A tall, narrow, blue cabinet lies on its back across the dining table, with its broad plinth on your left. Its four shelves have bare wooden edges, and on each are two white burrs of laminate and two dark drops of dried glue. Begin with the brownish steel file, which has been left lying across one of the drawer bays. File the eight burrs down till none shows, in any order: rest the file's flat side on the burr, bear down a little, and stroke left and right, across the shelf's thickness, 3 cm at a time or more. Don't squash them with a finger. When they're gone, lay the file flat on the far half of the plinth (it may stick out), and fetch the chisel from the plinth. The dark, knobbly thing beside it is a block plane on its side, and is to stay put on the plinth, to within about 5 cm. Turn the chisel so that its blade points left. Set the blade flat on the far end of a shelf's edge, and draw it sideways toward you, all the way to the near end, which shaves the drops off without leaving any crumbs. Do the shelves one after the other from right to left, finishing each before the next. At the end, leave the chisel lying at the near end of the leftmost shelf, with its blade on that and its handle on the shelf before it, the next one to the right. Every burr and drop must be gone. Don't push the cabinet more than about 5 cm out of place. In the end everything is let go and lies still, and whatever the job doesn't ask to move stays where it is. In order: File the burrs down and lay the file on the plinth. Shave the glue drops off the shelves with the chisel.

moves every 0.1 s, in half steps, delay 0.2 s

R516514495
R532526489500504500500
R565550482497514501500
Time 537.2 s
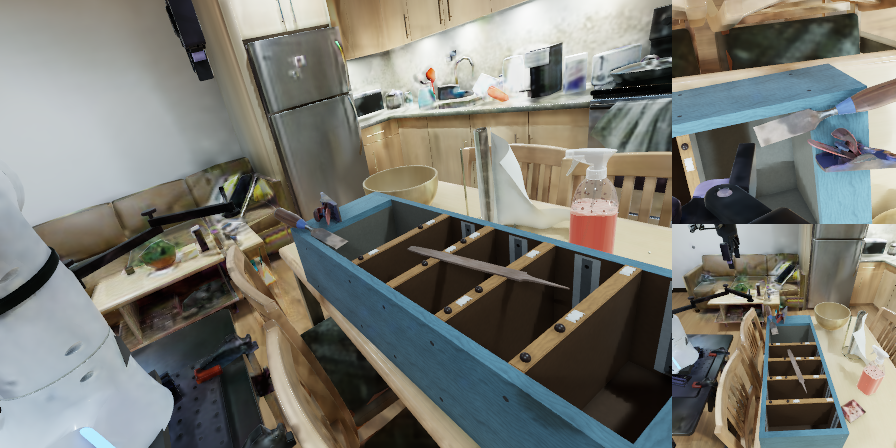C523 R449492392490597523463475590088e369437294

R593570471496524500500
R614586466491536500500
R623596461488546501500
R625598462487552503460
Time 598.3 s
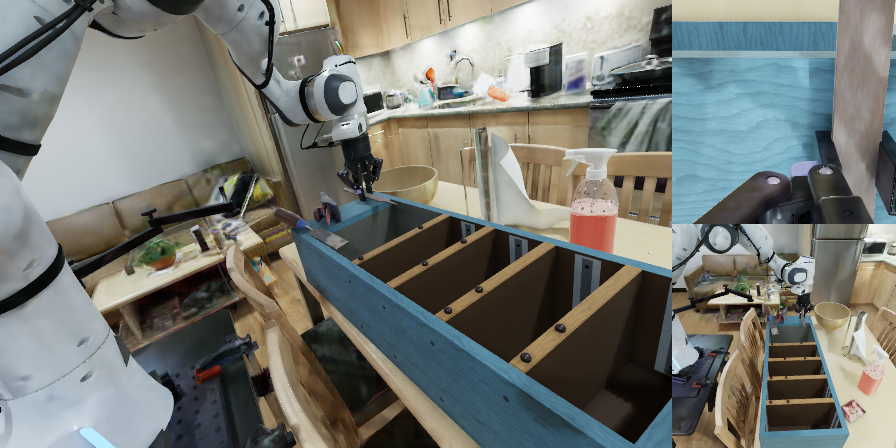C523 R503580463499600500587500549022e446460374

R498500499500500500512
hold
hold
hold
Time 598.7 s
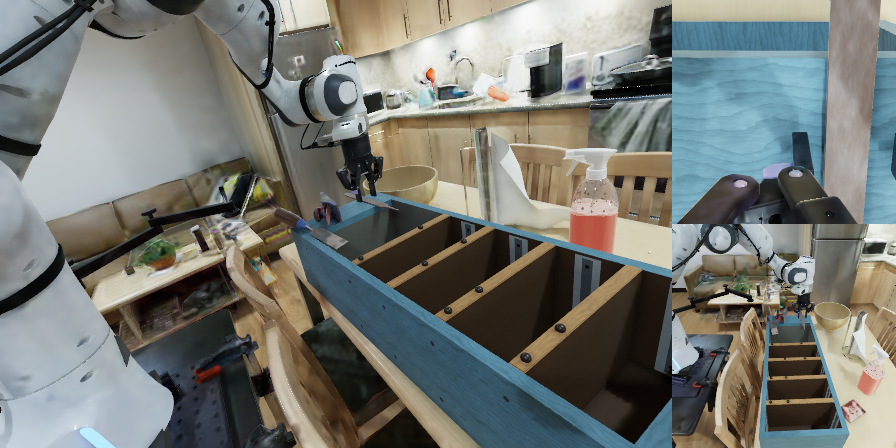C523 R503580463500600500587500549043e446460374

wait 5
R498480499
R498458499
R495424497
R490394493500498500500
R462392474497494501500
R434402458496490503500
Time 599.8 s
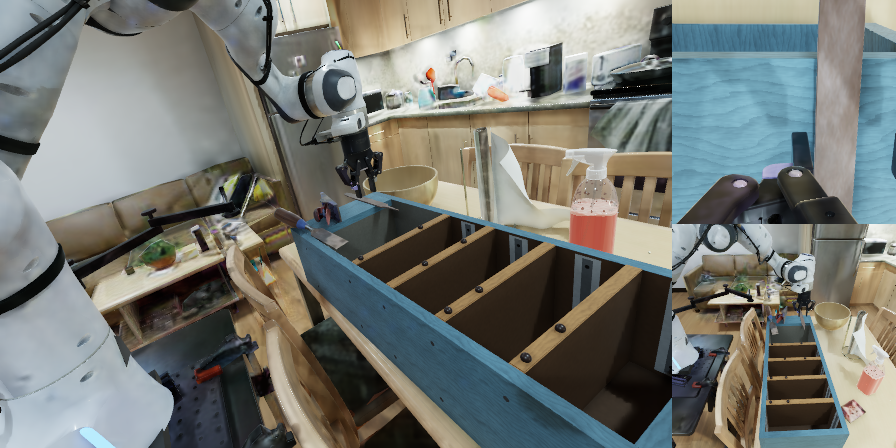C523 R503575464501600502587499549043e445458373

R397436434494486504500
R371462414494482504500
R355482402494480504500
R352488398497478501500
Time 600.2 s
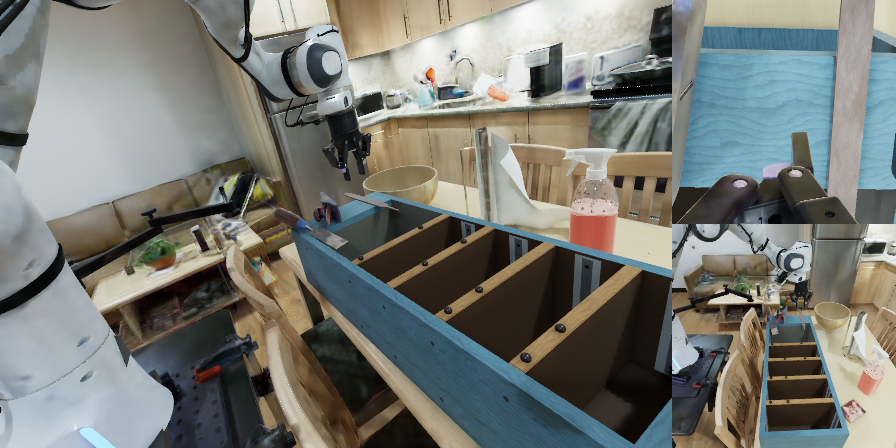C523 R493562462500600501585499553043e439448367

R357490398500478500500
R361490398500478500500
R379496407501480498500
R398502419501482498500
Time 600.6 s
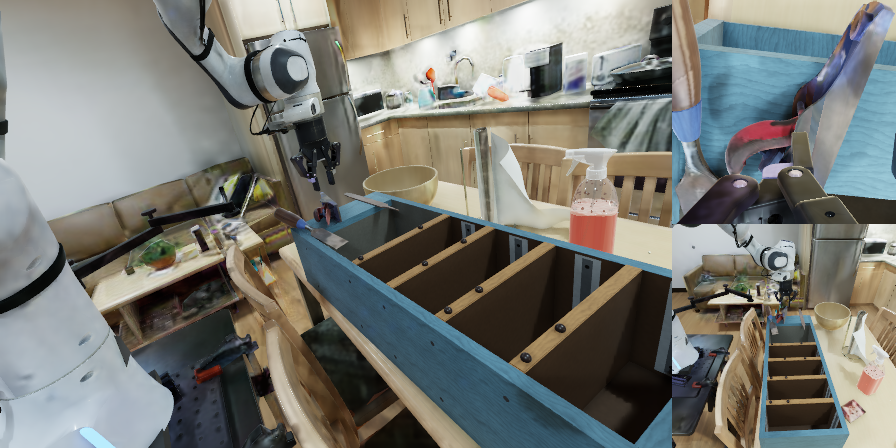C523 R475563453499600500580501559043e431439360

R431518438501488498500
R458528454502492501500
R481532470
R494530481
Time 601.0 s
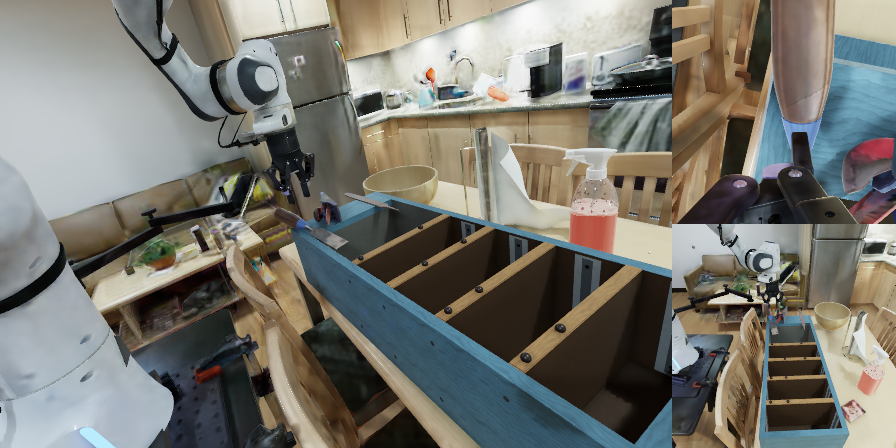C523 R460565444500600500576500565043e424434353

R499518488
R501510494
R503506495
R504504496
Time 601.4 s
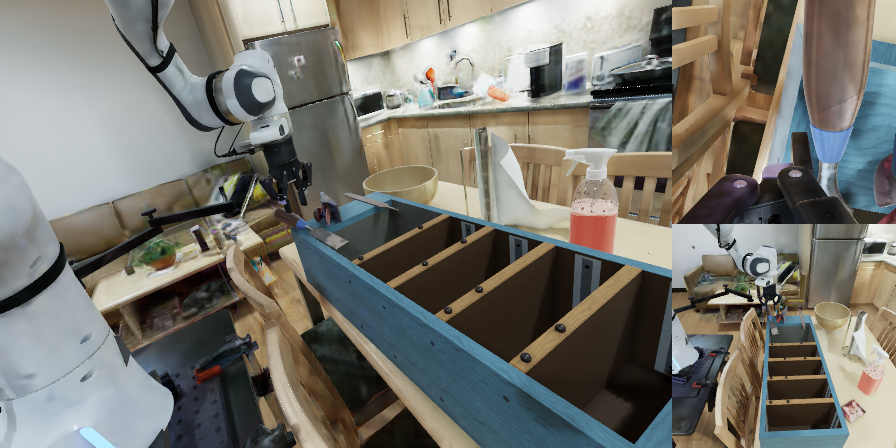C523 R458569441499600500576500565043e424433353

R504504496
R504504496
R504504496
R504502497
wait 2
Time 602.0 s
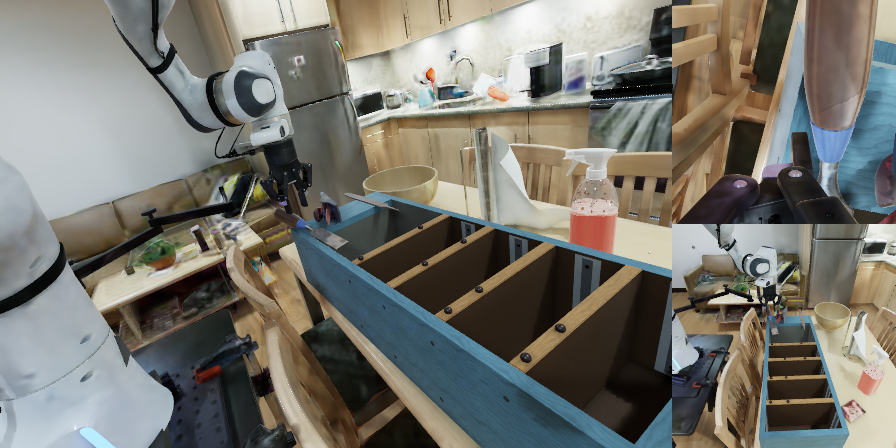C523 R459569441499600500575500566043e424433353

hold
hold
hold
hold
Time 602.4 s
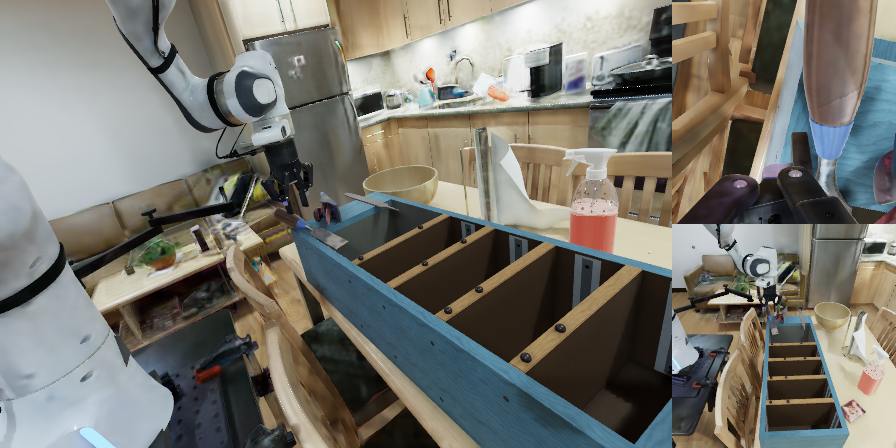C523 R459569441499600500575500566043e424434354

R498516499500500500495
R496532498500500500495
R496544498
R498548499
R501542498
R504536500
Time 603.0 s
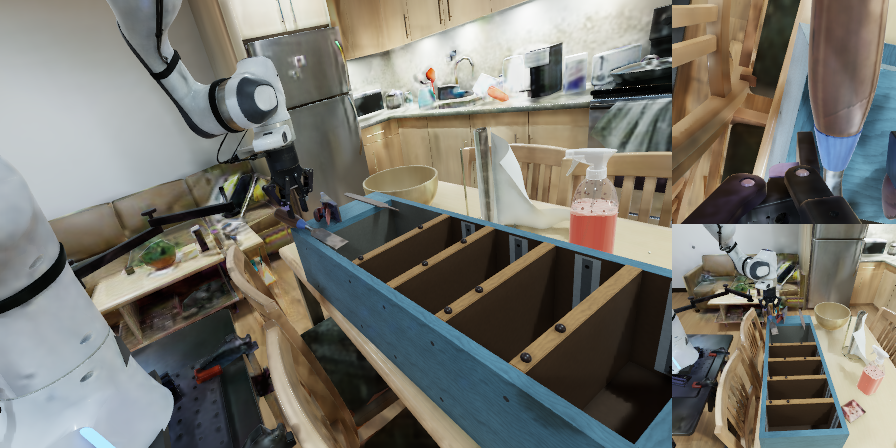C523 R458573441499600501575500566038e425435355

R504526500
R504520500
R504512500
R504506500
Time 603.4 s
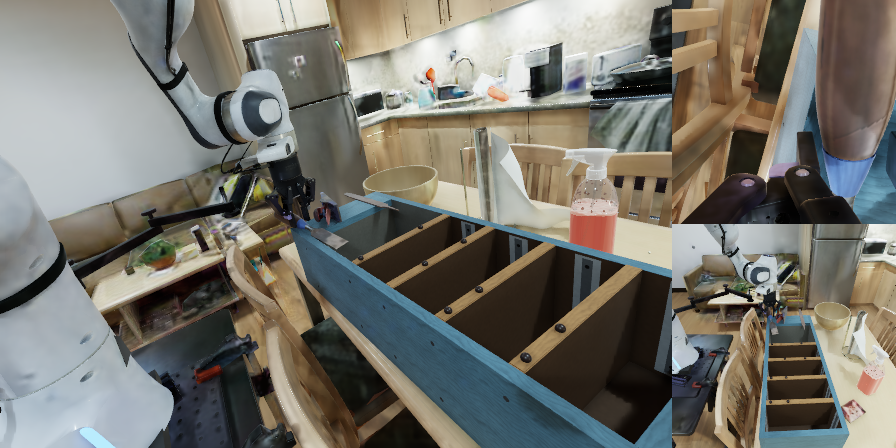C523 R458578441498600501575501566038e427437358

R506502501
R506500501
R504500502
hold
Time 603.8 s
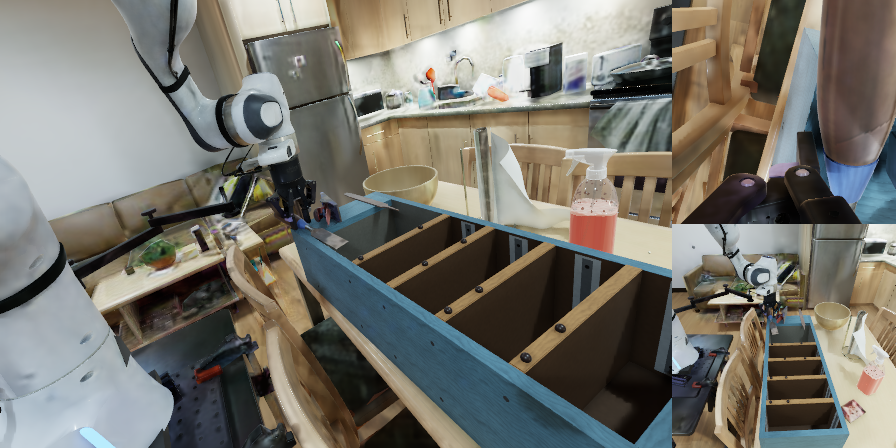C523 R458580440498600501574501567038e428437358

hold
hold
hold
hold
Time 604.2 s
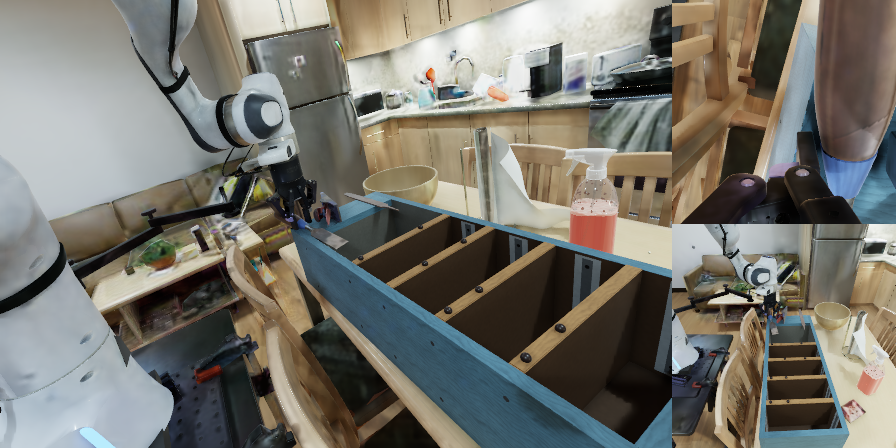C523 R459580440499600500575500567038e428437358

hold
hold
hold
hold
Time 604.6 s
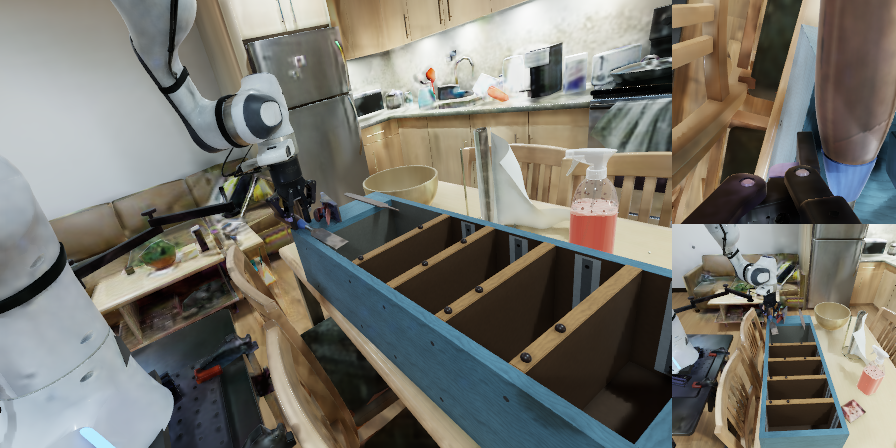C523 R459579441500600501575500566038e428437359

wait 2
R500500500500502500462
R500500500500502500462
R500500500500502500464
R501498498500500500472
R501498498500500500472
